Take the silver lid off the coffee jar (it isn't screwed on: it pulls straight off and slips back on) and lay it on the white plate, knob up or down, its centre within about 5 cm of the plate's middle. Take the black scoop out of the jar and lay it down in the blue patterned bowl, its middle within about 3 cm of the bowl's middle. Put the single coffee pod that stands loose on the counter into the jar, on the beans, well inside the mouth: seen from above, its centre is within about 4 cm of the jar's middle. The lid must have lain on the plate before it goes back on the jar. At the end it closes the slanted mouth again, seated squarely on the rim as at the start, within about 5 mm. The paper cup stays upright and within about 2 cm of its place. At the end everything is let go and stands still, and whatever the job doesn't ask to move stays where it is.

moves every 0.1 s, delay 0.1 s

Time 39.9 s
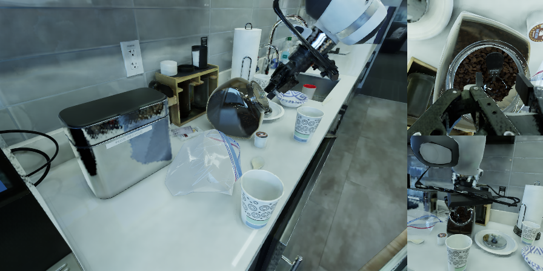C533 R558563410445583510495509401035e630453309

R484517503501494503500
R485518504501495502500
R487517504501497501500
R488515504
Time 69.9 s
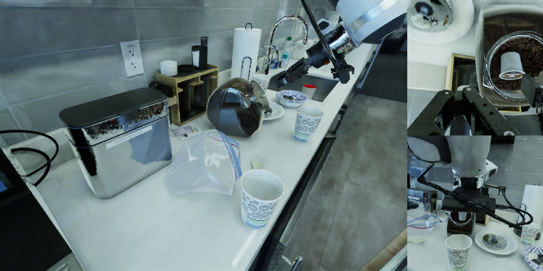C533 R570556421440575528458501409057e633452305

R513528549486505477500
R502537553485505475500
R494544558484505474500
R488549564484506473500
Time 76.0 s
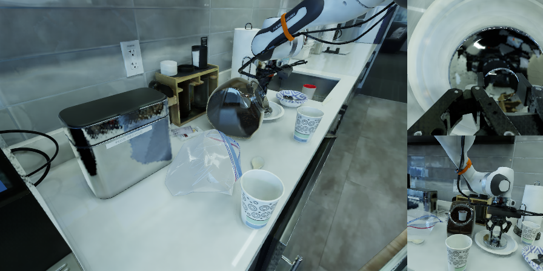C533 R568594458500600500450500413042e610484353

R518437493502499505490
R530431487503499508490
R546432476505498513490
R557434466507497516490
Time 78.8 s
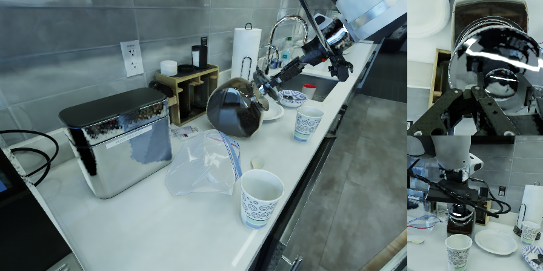C533 R559552409436572528460499409042e635451297

R499501503
R501500502
R502500501
R502499500
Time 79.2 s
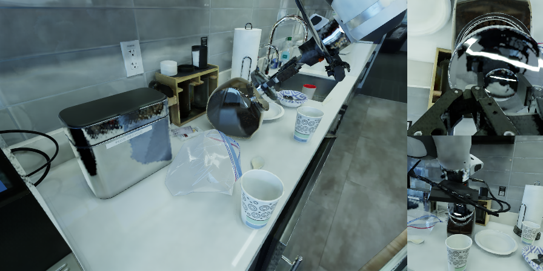C533 R558552410436572528460500408042e635451298

R502499499
R501499499
R501499499
R500499498
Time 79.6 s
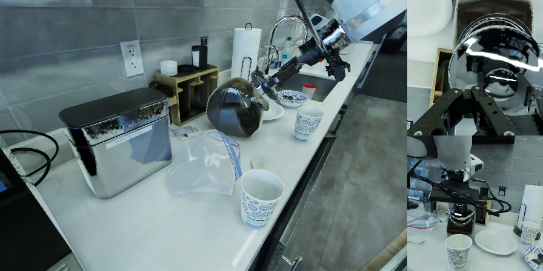C533 R559552411436572528459500409042e635451298

R500499498
R500499498
R500499498
R501499498
R501501498
R501503498
R501508498
R501513497
R501517497
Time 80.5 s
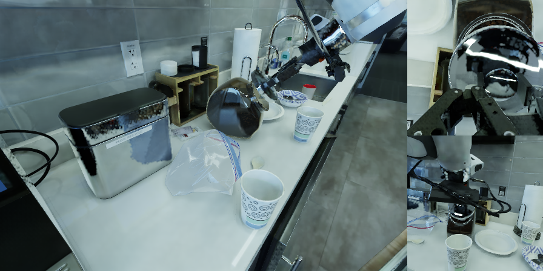C533 R558553410436571528459500409042e634451298

R500519498
R499519499
R499517500
R497516501
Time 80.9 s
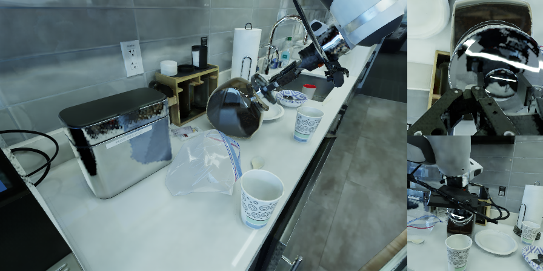C533 R558556410435571527460499408042e634451300

R496514502
R495514503
R494513504
R494512505
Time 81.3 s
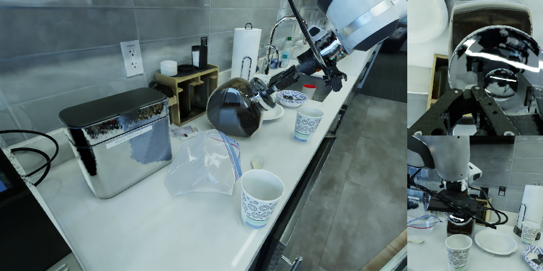C533 R558559409435571527460499408042e632451301

R493511505
R494511504
R495511503
R496509503
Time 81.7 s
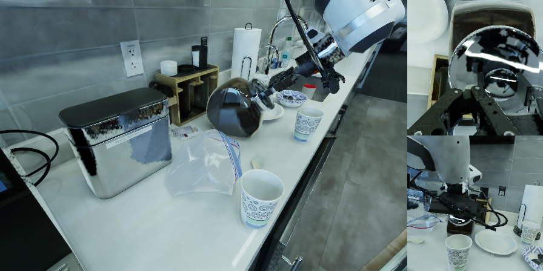C533 R557560410435571528460499408042e632452303

R496508502
R497507502
R497507501
R497507501
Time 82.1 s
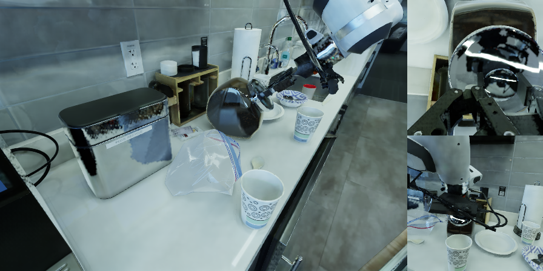C533 R557561411435571528460499408042e631452304

R498507501
R499506501
R499505501
R499505501
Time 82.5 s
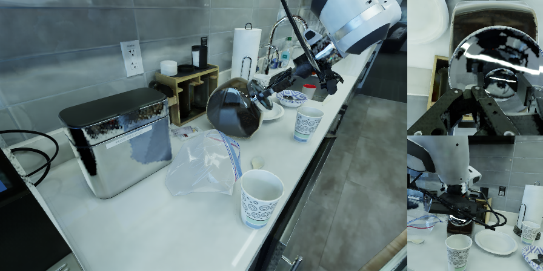C533 R556561411436571528460500409042e631452304

R499504501
R500503500
hold
hold
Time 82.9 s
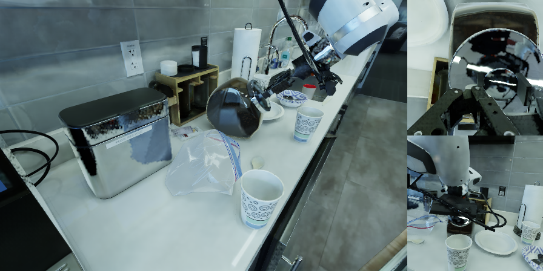C533 R556562411436572528460500409042e630452305

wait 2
R499500500
R498500500
R495500501
R492501502
R491501503
R490500503
R491500503
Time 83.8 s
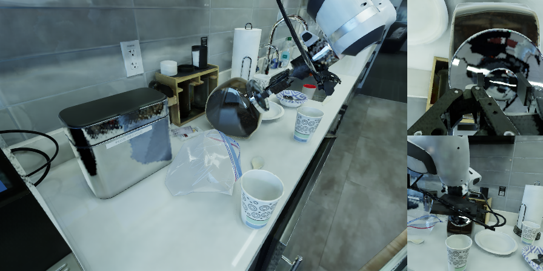C533 R555563411436572528460500408042e630452306

R492500502
R493500501
R495500501
R495500500
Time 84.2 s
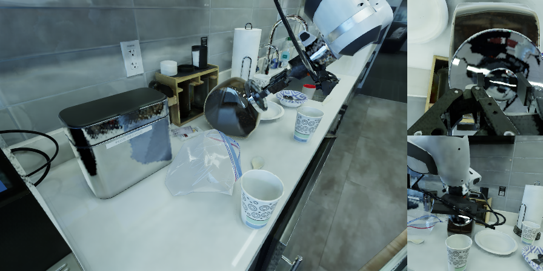C533 R554563412436572528460500408042e629452307

R496500500
R496500500
R497500500
R497500499
R498500499
R498500499
hold
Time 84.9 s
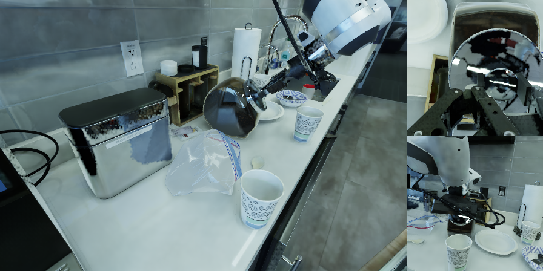C533 R553563412436572528460500408042e629452307

hold
hold
hold
hold
hold
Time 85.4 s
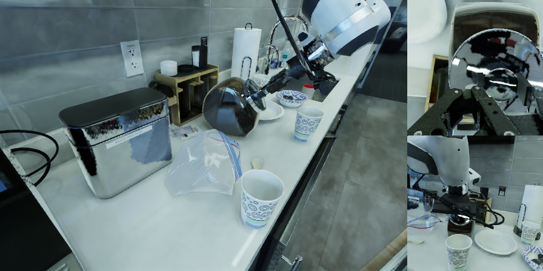C533 R552563412436572528459500409042e629452307

hold
R501501499500500500528
R501501499500500500527
R501501499500500500527
R502499500500500500521
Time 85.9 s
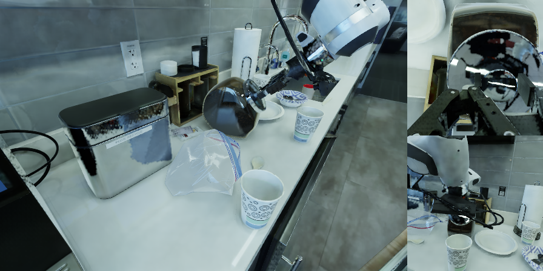C533 R552564411437572527460499408058e628453307

R508490501501501501512
R512482500
R521471495
R528462489
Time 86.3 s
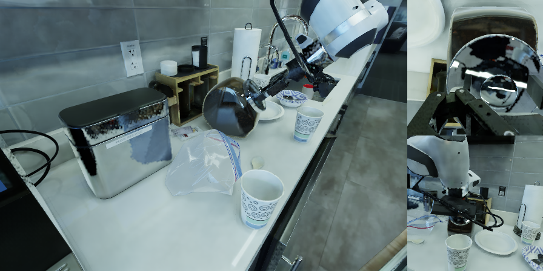C533 R553563412437572528459499409069e629452306

R531460483
R532460479
R527469479
R522477480
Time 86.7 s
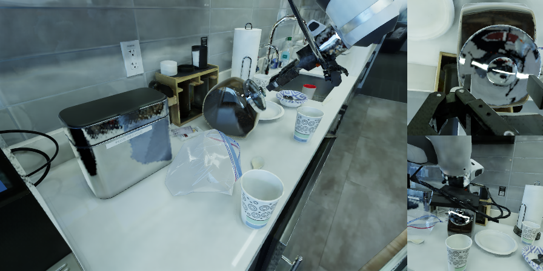C533 R560554411437572529458500409069e634451299

R515486484
R511492487
R508495490
R507496491
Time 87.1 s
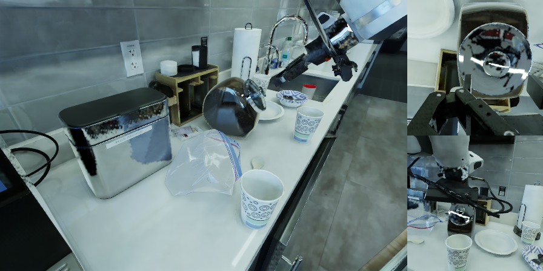C533 R562551409437571530458500409069e636451294

R507496492
R506495493
R504496495
R502497496
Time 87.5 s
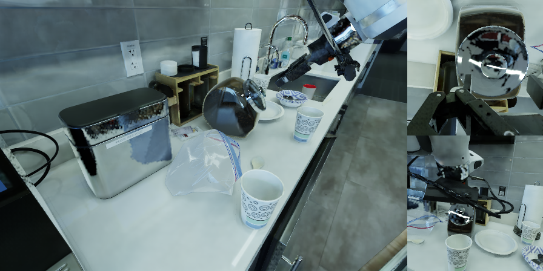C533 R564550408436572528459500409069e637451293

R500499498
hold
R498501501
R498501501
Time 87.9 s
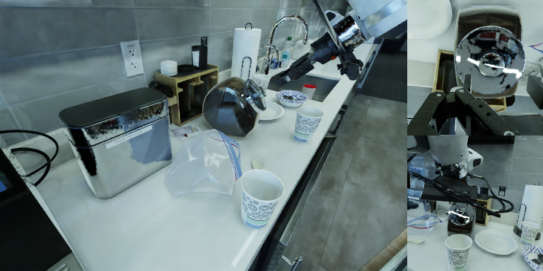C533 R564550407436572528459500409069e638451291

R498501501
R498501501
R499501502
R499501502
R500501502
R500501502
R500501502
R499501502
R499501502
R499501502
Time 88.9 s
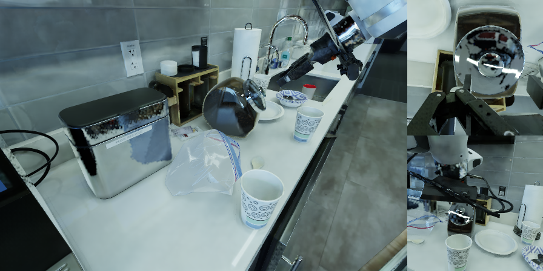C533 R564550406436572528459499409069e638451291

R500500502
R500500502
R500499502
R500499502
R500499502
hold
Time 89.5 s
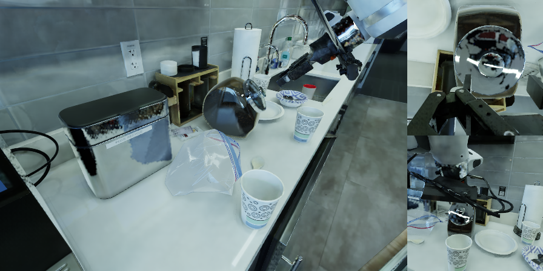C533 R564550407436572528459499409069e638451292

done
